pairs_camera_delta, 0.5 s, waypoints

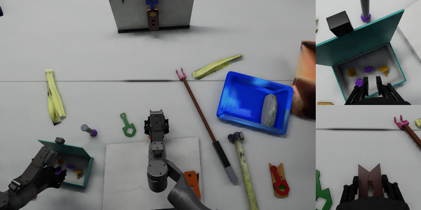R -6 55 842, -2 -60 80, 100 -6 -2, 47. L -333 227 756, 23 -10 97, 88 45 -17, 17. Camera 864, -2 -30 -95

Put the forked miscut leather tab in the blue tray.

R: position x=+142 y=-59 z=-62 rotation rx=+3.6 ry=+2.4 rz=+8.0 grip=-43 | L: position x=-3 y=+6 z=+5 rotation rx=+0.1 ry=+0.0 rz=+1.6 grip=+1
